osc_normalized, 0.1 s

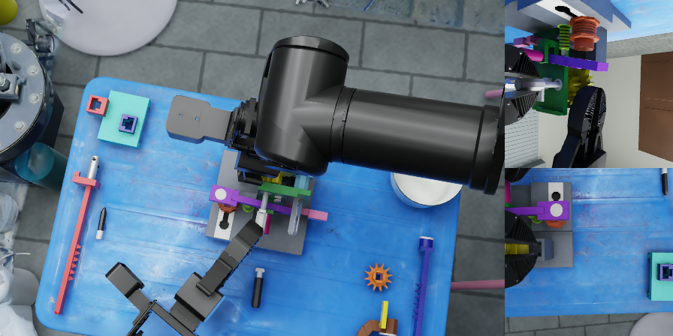R 387 8 115, 3 15 -99, 98 -18 0, 11. L 285 1 99, 79 -61 0, -1 -1 100, 15. Camera 172 0 1089, 21 0 -98, 1 -100 0

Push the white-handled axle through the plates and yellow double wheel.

[0.000, 0.000, 0.000, 0.000, 0.000, 0.000, 1.00, 0.022, -0.003, 0.000, 0.000, 0.000, 0.000, 1.00]
